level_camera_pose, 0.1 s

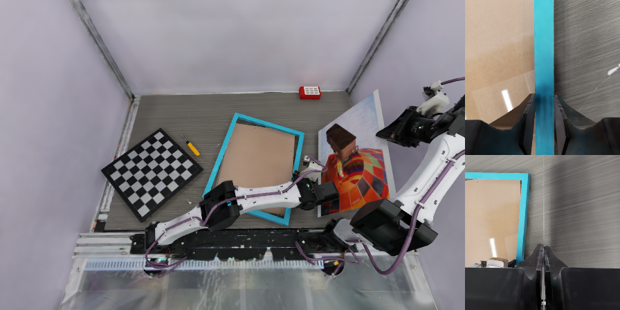R 440 554 386, -12 66 74, 91 38 -18, 1. L 219 816 314, 10 72 69, 95 15 -29, 20. Camera 856, -2 87 50, 100 2 0
R610638347488566574591538482001 L555704328510572569595515471020

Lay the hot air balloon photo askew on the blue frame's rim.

R610639347487566574591538482000 L558705330511569571597508477000
